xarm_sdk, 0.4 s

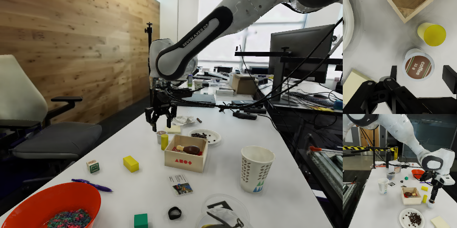R 685 -92 70, -1 0 -100, 62 79 0, 67. Camera 447 580 384, 27 -90 -33, -96 -28 1
arm.set_servo_cartesian([685.3, -91.7, 69.8, -179.8, -0.3, 141.9])
arm.set_gripper_position(646)

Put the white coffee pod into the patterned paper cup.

arm.set_servo_cartesian([685.5, -91.0, 51.5, -179.8, -0.2, 141.9])
arm.set_gripper_position(649)
